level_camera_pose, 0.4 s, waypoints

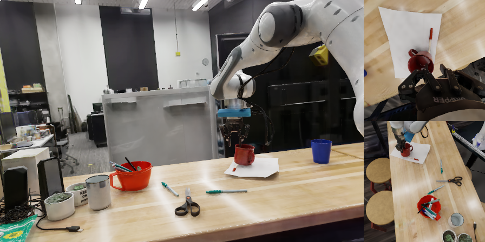R 230 255 1060, -2 100 -1, -94 -1 34, 41. Camera 354, -1 12 99, 100 7 0
R557564515498600499406499534041

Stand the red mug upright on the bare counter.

R558569515498600500406498534040
